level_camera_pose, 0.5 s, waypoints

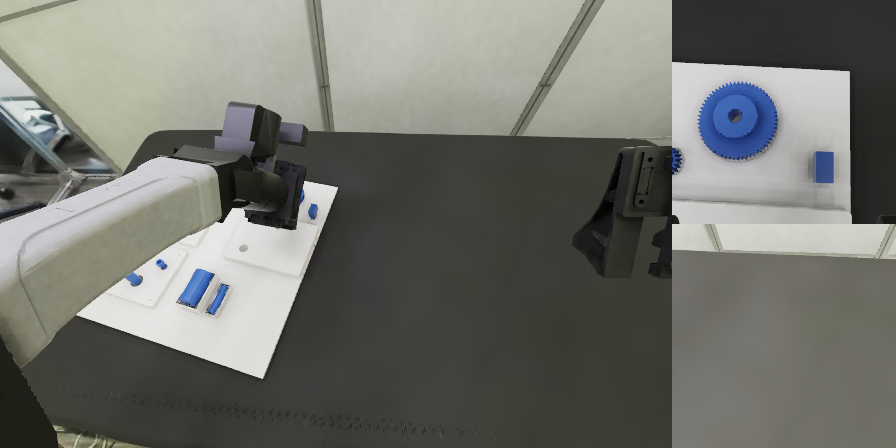R 261 288 165, 2 65 76, 100 0 -3, 73. L -118 465 330, 13 82 56, 97 1 -24, 30. Camera 526, -5 82 57, 100 6 0
R565572291502565576600500497073 L470616332513582556597501476030

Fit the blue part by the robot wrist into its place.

R565572291502565576600500497074 L478615335515582555596501472029
